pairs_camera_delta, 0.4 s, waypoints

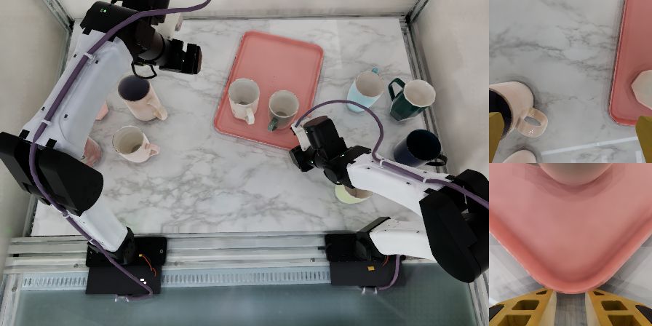R 156 -34 852, -25 -16 95, 87 -47 15, 20. L -169 -239 702, 7 -12 99, 99 15 -5, 92. Camera 810, 0 -32 -95

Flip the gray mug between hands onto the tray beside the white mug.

R: position x=-9 y=-10 z=+2 rotation rx=+0.1 ry=-0.1 rz=+0.0 grip=+1 | L: position x=+0 y=+0 z=+0 grip=+1
